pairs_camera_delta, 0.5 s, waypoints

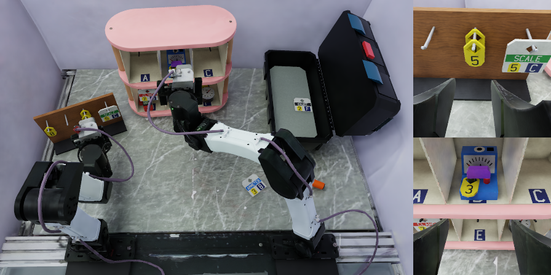R -86 -167 944, -12 -83 55, 99 -9 8, 73. L -380 -22 985, -42 -77 49, 91 -34 24, 41. Camera 961, 2 -52 -85

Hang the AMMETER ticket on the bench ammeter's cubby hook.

R: position x=+0 y=+5 z=+5 rotation rx=-1.2 ry=+0.2 rz=-0.9 | L: rotation rx=+0.0 ry=+0.0 rz=+0.0 grip=+1
